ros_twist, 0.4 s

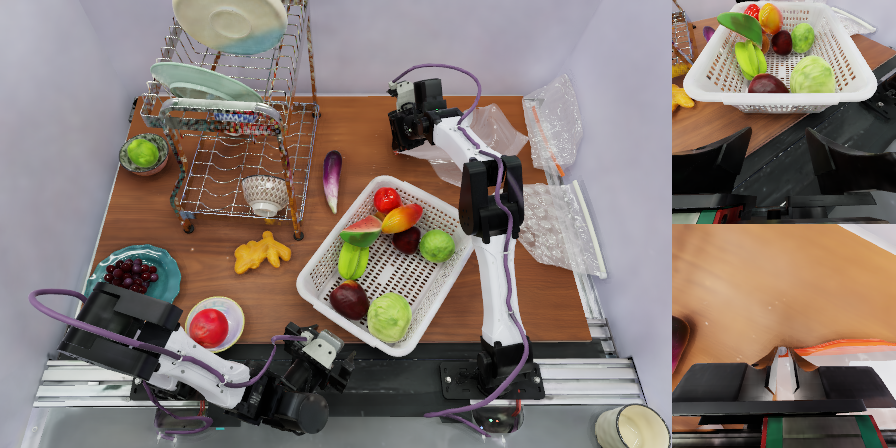R 592 -159 27, 56 35 -75, 47 -88 -6, 17. L 64 11 68, 81 -54 -24, -56 -83 -2, 85. Camera -171 13 954, 49 -1 -87, 0 -100 1

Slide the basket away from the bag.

right_twist: {linear: {x: -0.046, y: 0.003, z: -0.019}, angular: {x: -0.03, y: 0.19, z: 0.00}}
right_gripper: {position: 0.000}
left_twist: {linear: {x: 0.000, y: 0.000, z: 0.000}, angular: {x: 0.00, y: 0.00, z: 0.00}}
left_gripper: {position: 0.086}
